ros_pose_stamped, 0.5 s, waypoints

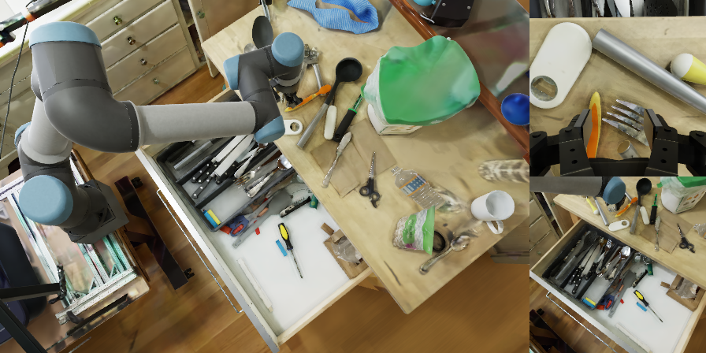R 691 -28 284, 2 1 -100, -7 100 1, 47. Camera 386 -410 1410, 11 18 -98, 85 -53 0
pose: {position: {x: 0.6910, y: -0.0281, z: 0.2844}, orientation: {x: -0.033, y: 0.999, z: 0.004, w: 0.011}}
gripper: {position: 0.0466}

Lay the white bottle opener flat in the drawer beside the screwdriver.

pose: {position: {x: 0.6499, y: -0.0962, z: 0.2799}, orientation: {x: 0.260, y: 0.966, z: 0.002, w: 0.002}}
gripper: {position: 0.0578}
